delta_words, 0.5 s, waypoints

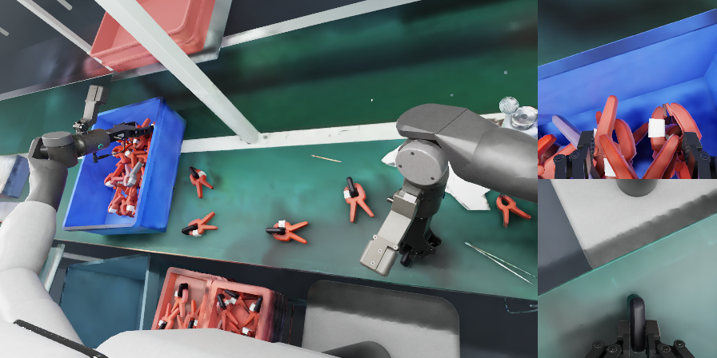R -40 677 119, -24 91 -34, -83 -1 56, 11. L -734 610 547, 10 75 65, 92 17 -34, 67. Camera 710, -40 83 39, 90 44 0

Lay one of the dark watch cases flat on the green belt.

R up 30 away 10 tipaway 0 close 11 L up 30 tipaway 0 open 5
